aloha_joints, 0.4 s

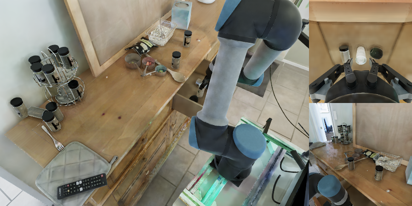R joints -246 -59 126 -161 -75 105, 380 -361 134, 26 5 -97, -17 99 0, 57. Camera 3 480 1054, 42 -46 -78, -73 -68 0
[-4.285, -1.036, 2.203, -2.804, -1.316, 1.835, 0.67]

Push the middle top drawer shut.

[-4.296, -1.077, 2.209, -2.767, -1.314, 1.825, 0.67]
